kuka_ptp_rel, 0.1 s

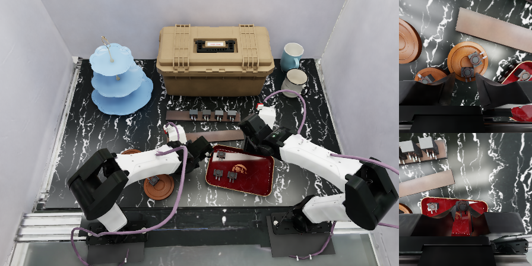R joints 39 77 48 -35 26 43, 259 -170 83, 59 -11 -80, -19 -98 -1, 31. L joints -54 93 53 -38 -33 -67, 223 98 36, 55 18 -82, 29 -96 -1, 54. Camera -164 50 946, 49 -3 -87, -5 -100 0

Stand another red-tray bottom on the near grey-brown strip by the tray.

R: PTP_REL {A1 -0.05, A2 1.56, A3 1.56, A4 0.27, A5 -0.38, A6 -0.56}
R: GRIP(19.6)
L: PTP_REL {A1 0.00, A2 -0.02, A3 0.07, A4 -0.06, A5 0.03, A6 0.00}
L: GRIP(55.0)
